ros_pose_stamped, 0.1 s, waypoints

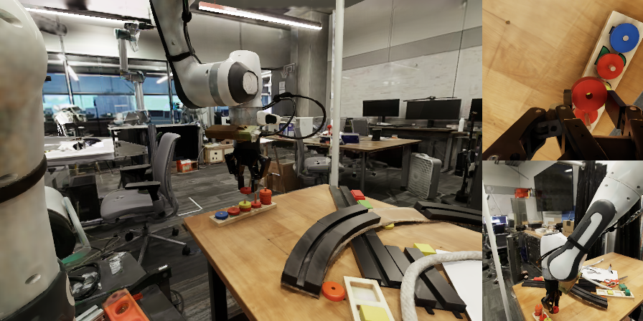R 479 180 96, 0 0 -100, -27 96 0, 36. Camera 61 -295 305, 63 75 -21, 76 -65 -3
pose: {position: {x: 0.4786, y: 0.1798, z: 0.0959}, orientation: {x: 0.136, y: -0.991, z: 0.000, w: 0.002}}
gripper: {position: 0.0358}

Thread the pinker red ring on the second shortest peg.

pose: {position: {x: 0.4619, y: 0.1994, z: 0.0896}, orientation: {x: 0.098, y: -0.995, z: 0.003, w: 0.000}}
gripper: {position: 0.0000}
